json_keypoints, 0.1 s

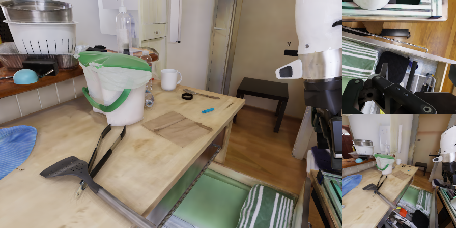R 229 75 133, -29 15 -95, 4 99 15, 88. Camera 443 521 401, 24 -86 -44, -96 -29 3
{"arm": {"points": [263.4, 56.3, 246.8, 226.5, 21.2, 125.4, 231.3, 128.1, 141.2]}}

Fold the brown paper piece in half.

{"arm": {"points": [274.9, 51.3, 247.4, 239.8, 35.7, 128.7, 243.7, 103.2, 138.3]}}
